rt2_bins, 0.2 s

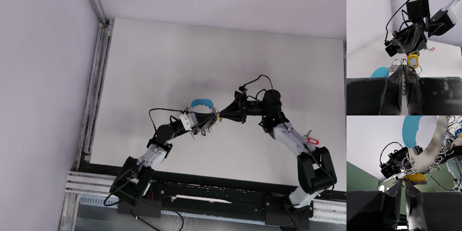R 313 18 221, -5 99 -9, -51 -10 -85, 3. L 301 65 216, 47 -86 19, -88 -48 3, 2. Camera 11 173 1369, 23 3 -97, 11 -99 0

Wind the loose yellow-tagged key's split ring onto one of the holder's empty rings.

0 128 128 128 128 128 128 255 127 127 128 128 128 130 255
